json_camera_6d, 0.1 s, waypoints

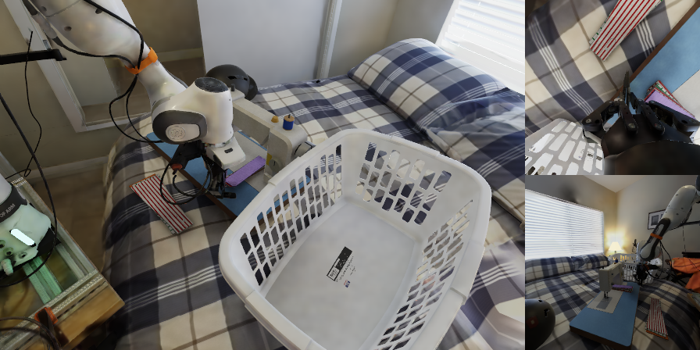R -126 51 826, -5 71 70, 11 -70 71, 17. Camera 732, 2 -71 -70
{"arm": {"position": [-0.126, 0.051, 0.826], "rotation": [-0.993, -0.112, 0.039, 0.106, -0.695, 0.711], "gripper": 0.017}}

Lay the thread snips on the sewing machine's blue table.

{"arm": {"position": [-0.057, 0.055, 0.839], "rotation": [-0.996, -0.071, -0.057, 0.007, -0.685, 0.728], "gripper": 0.000}}
